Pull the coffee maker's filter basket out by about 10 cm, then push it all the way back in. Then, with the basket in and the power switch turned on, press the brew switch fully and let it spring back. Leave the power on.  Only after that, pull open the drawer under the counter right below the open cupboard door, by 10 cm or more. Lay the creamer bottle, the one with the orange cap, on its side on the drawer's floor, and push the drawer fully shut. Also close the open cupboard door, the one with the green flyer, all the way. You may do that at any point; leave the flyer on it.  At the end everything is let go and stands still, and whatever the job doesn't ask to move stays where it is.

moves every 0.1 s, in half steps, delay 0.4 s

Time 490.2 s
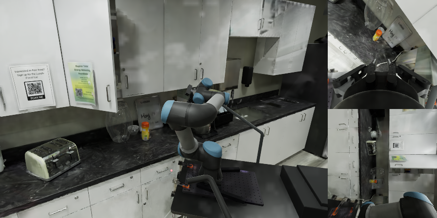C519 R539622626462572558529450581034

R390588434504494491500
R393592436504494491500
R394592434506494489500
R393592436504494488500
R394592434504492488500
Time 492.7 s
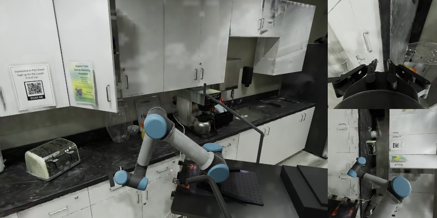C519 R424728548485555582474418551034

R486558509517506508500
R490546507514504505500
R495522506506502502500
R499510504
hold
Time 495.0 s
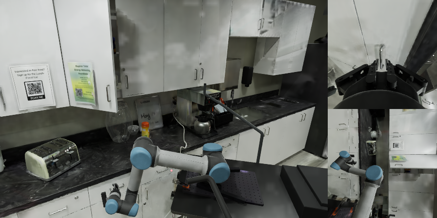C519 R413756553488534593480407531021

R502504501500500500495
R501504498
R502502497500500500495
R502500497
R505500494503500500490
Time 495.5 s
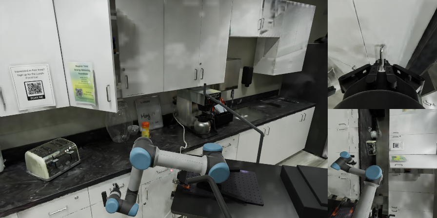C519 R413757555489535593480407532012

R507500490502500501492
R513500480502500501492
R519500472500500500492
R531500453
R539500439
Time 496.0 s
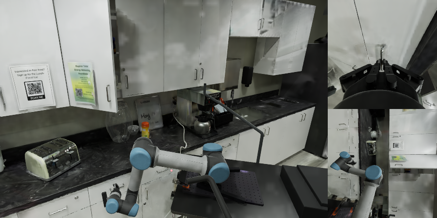C519 R414757555489535593480407532008

R553500417
R562500406
R566500397
R566500397
R566500397
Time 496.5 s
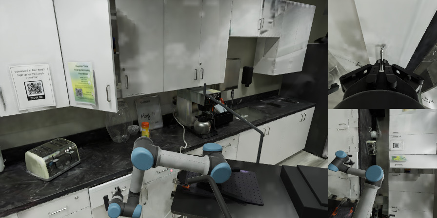C519 R420757545489534593480407532008

R567500395
R559500409
R551500420
R536500442
R528500456
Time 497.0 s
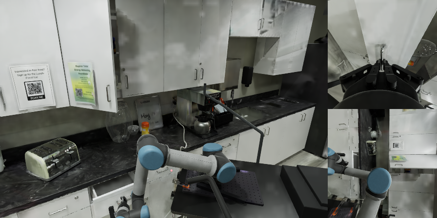C519 R434757523489534593480407531008

R515500477
R507500488
R502500497
hold
hold
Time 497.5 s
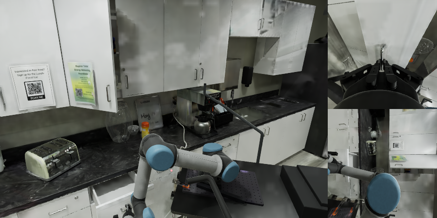C519 R443757509489534593480407531008

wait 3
R501500496500500500518
R501500496500500500518
R503496487500500500522
R504492478498500499513
R507474455498500499540
R508458440497498500540
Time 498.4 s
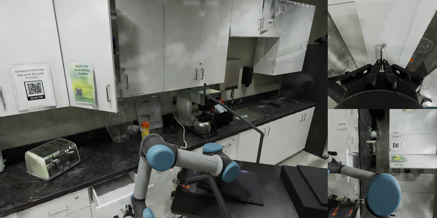C519 R444757508489534593480407531008

R516414462490496497540
R525380497480494493540
R533358530476494492531
R532362540475496496519
R535378567478502506507
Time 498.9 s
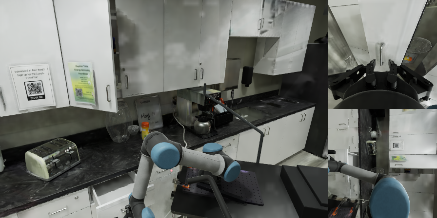C519 R445754501489534593479408532042

R539392588479506511500
R540418613483514522500
R538432625484518528500
R537446633486522532500
R538446635486520532500
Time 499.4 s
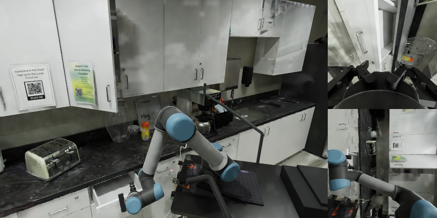C519 R453723509487551585476415547085

R538448635489522532500
R538448635489522532500
R534450637489522532500
R533452638487520533500
R528456642489520534500
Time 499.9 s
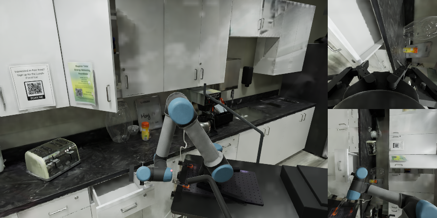C519 R462708538487558580503419559085

R525458642491520536500
R518462645493522535500
R512466645493522535500
R506470648495522536500
R500472648497520538500
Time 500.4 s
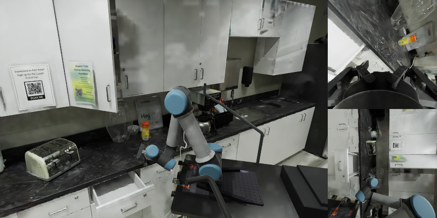C519 R470697570484562577533430563085

R494476649500520540500
R489482650500520540500
R485486652501520538500
R483488651501520538500
R483490651501520538500
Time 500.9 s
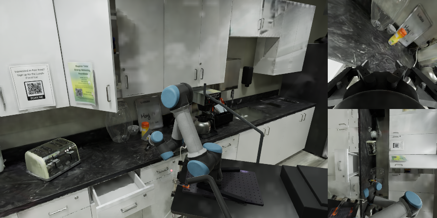C519 R472690603479560578562447558085

R483490651500522540500
R480504645500522540500
R476518640500522540500
R476534615501518536500
R475538592500514530500
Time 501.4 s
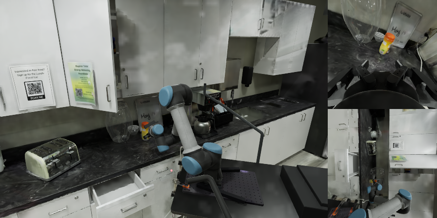C519 R468686637474551582584470546085

R481536561499510522500
R486530547498508516500
R493518525498504509500
R496510512
R499504502
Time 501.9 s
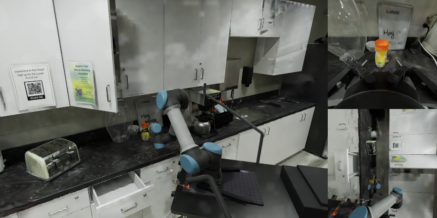C519 R463690664473543586594495533085

R500504503
R500504503
R500504503
hold
hold
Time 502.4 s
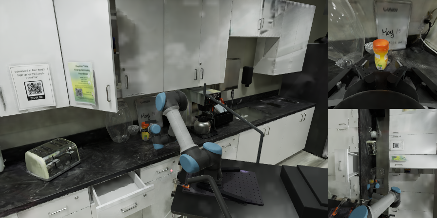C519 R462692668472542586595500531085

R495508514
R491514526
R481524548503500500500
R476528562504500501500
R471532571506500502500
R474532571
R477530563504500501500
R480526553
R485520539
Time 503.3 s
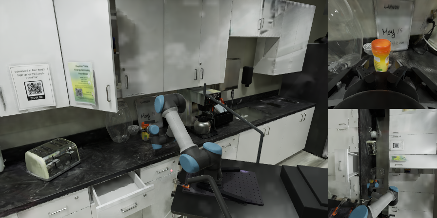C519 R458696677472541587595500530085

R488516529
R495510516
R498506509
R500504503502500501460
R499504502502500501460
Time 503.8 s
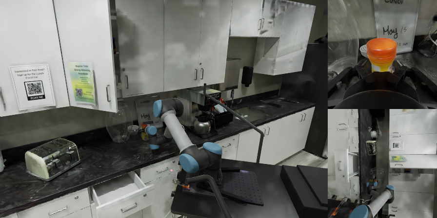C519 R453702690472538588595500530085

R499494502500500500460
R500486500498500499460
R500472500500500500460
R500460497503500500460
R495446486
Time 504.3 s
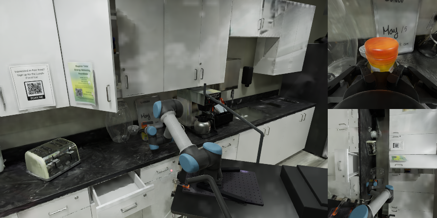C519 R453703692472538588595500530071

R492442474
R487448467
R487458467
R488468473
R490472477
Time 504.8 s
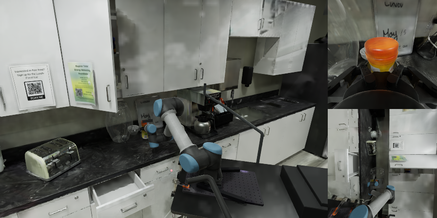C519 R453697690472538588595500530070

R494480488
R496484492
R498488496
R498488496
R498488499
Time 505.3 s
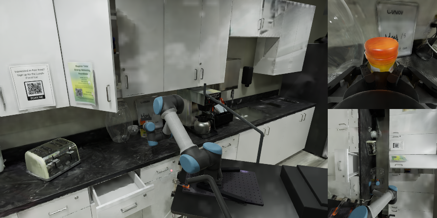C519 R451691685472538588595500530070

R498488499
R498492499
R498496499
hold
hold
hold
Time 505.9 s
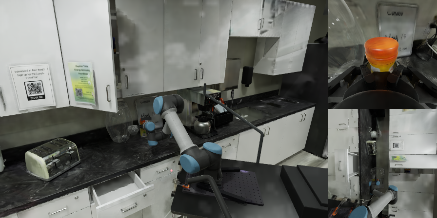C519 R450690684472538588595500530070

R496502472494492491490
R491506443492482481490
R483510394486468462490
R478516367484458452490
R476518346480454444490
R476518346480452444490
R478518345480452444490
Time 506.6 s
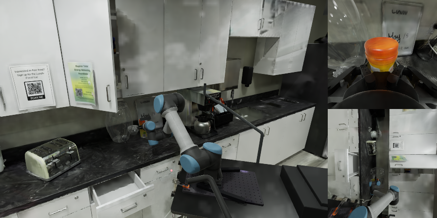C519 R450690680470541586594496535070

R478518347481452445490
R479518346480454444490
R479518346480454444490
R479518346480454444490
R479520346481452445490
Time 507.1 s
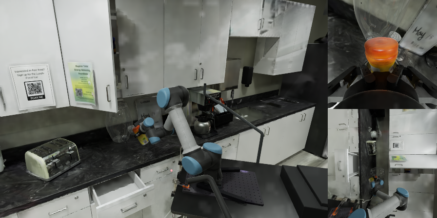C519 R444694643466569564564467570070

R479518346480452444490
R481516347480452444490
R480514349480454444490
R480516349481454445490
R480514349481454445490
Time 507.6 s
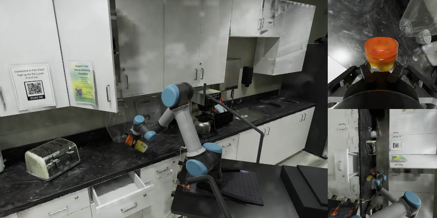C519 R439698608482590541517462591070

R481518350480452444490
R479532353480458450490
R475548358482462454490
R472584378489476472490
R469608399495486484490
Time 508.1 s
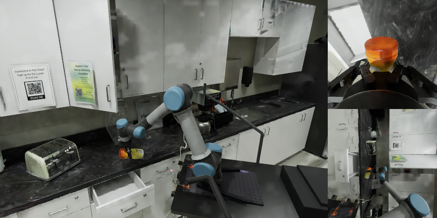C519 R435701572512596525468480593070

R477628432498496496490
R481626453
R491622478
R497618488
R502614497
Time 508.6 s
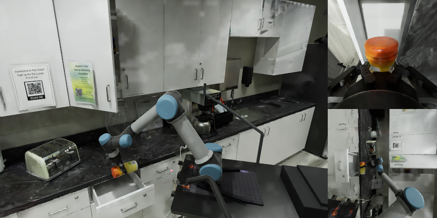C519 R429716544531593520446499584070

R502614497
R504614498
R503616500
R504588498
R503562500
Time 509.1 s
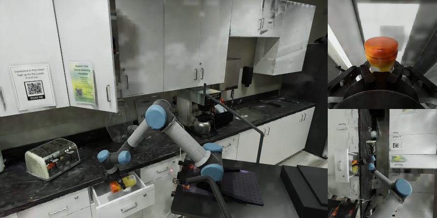C519 R427741540531593520446500584070

R503534500
R503528500
R503516500
R503512500
R503510500
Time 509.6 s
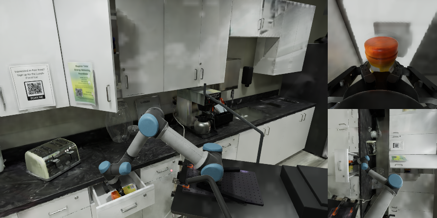C519 R427759540531593520446500584070

R503510500
R506510499
R503506500
R503504500
hold
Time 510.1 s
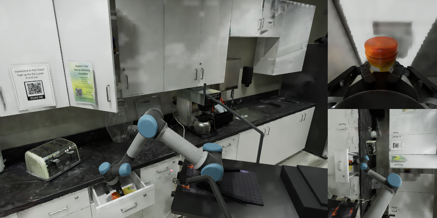C519 R427762540531593520446500584070

hold
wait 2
R502500501501500498515
R502502501501500498515
R500476500500500500515
R498452499500500500511
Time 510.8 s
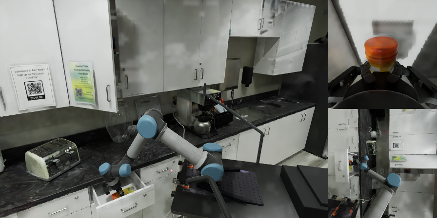C519 R427762540531593520446500584070

R498406499
R499380502
R503354492510500507460
R507348485520500513460
R531380443535500524460
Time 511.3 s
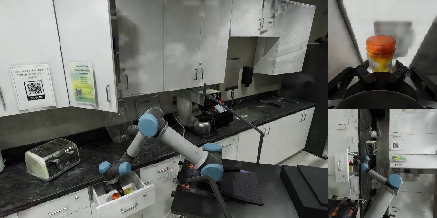C519 R427758539532593520446500584085

R549418409542500527460
R568470378547500531460
R567492375545500530460
R568522378545500530469
R562534389545498530484
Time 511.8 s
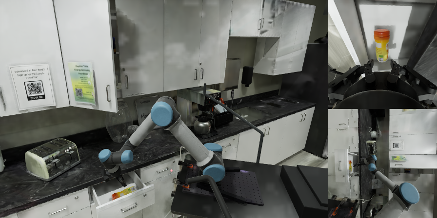C519 R431730534524591533447483583050

R536566439541498526500
R513586487533498523500
R495582519523500515500
R494562518517500511500
R492530514509500504499
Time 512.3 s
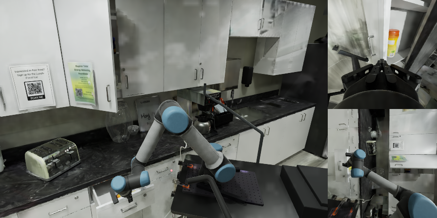C519 R445732508504576564455444569001

R492512511
R491498508
R491498508
R490500510
R489500512502500501499
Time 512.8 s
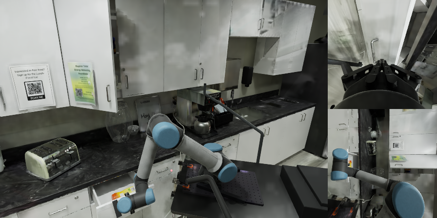C519 R446746510496566575461430559001

R484500521503500502499
R479498527
R470498543505500504499
R464500553506500505499
R451500574510500507499
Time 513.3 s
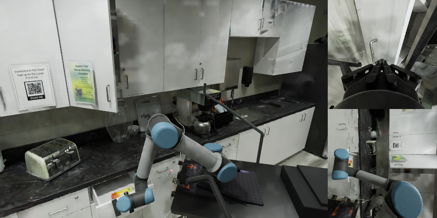C519 R444746512496565576461429559001

R444500583510500507499
R440500592511500506499
R441500591511502506499
R441500591512502507499
R441500591511500508499
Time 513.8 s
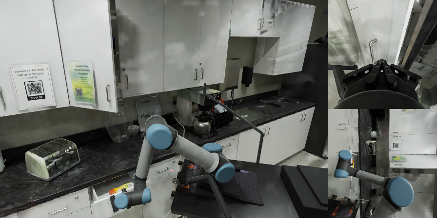C519 R437746523494562579464425556001

R447498583510500507499
R452498576508500506499
R461500561508500503499
R466500552506500502499
R477500537504500501499
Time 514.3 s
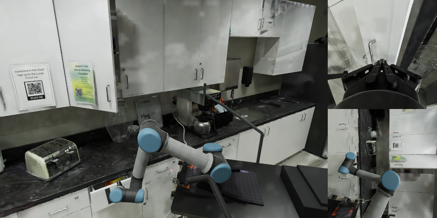C519 R424747543491554583468419549001

R481498531503500502499
R489500517
R494498508
hold
hold
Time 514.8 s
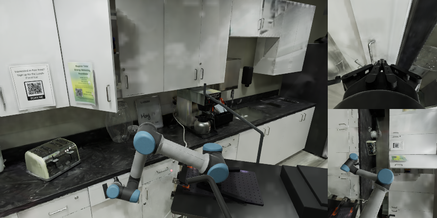C519 R416747555490550586470416546001

hold
R498498503
R496498505
R496498505
R498500503
R498500503
R498500503
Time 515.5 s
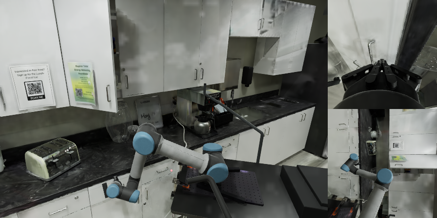C519 R415747556489550586471416545001

R498500503
R498500503
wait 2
R499500502
R498500503
hold
R500500500
hold
R501500498
hold
R507488485
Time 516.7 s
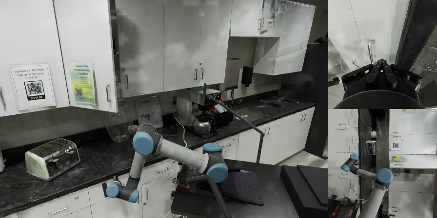C519 R414747557489550586471416545001

R513476470
R516442449
R515416441502500501499
R497376458505502506499
R481356483508502509499
R468340499509502512499
R470340500508502509499
R471340498507502510540
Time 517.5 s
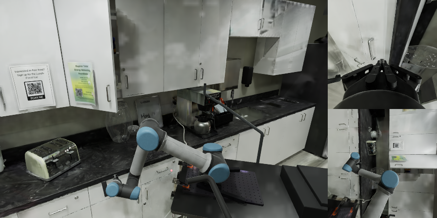C519 R417736549489549586471415545001

R470340500508502509540
R470340497507502510540
R467340497507504510540
R468340496509504512540
R468338499509502512540
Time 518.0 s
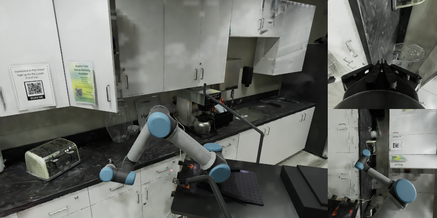C519 R411702549488543590478411540007

R468338499509502512536
R468338499507502510524
R468338499508504509513
R471338498508502509500
R478344509507502510500
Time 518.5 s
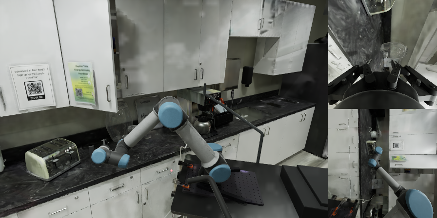C519 R403667549487536593486407534066

R487350517507502510500
R504374538505502506500
R517394553
R524426554
R520444543
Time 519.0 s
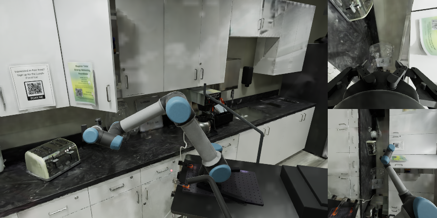C519 R397633551487529595494404529085

R515470529
R515484524500498500500
R517494528499496502500
R519496535499494502500
R522496550500494500500
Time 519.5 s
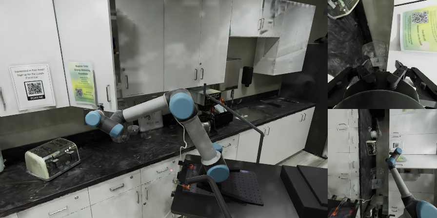C519 R399614561487527595496404527085

R524496558500492500500
R524494574500490500500
R523494583500488500500
R518496589500488500500
R515496589500488500500
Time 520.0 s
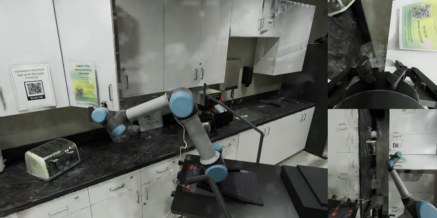C519 R402614570484527595495404527085

R509496590500488500500
R505494589501490498500
R499496587500490500500
R493498588500488500500
R488500589500488500500
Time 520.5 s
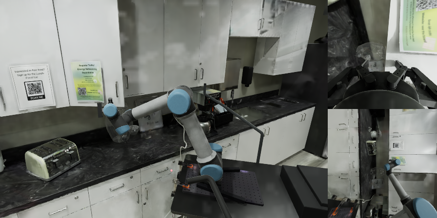C519 R406614589475528593493404527085

R481500588500488500500
R475500586498490499500
R470500585498488499500
R470502573501490498500
R472502564500490500500
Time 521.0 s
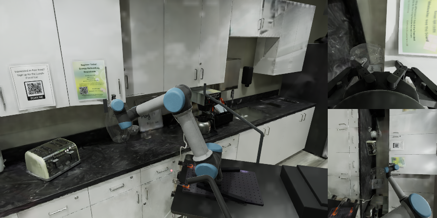C519 R405613608468527591491404526085

R477502543500494500500
R482502534498494499500
R487502520
R488502519
R493502510
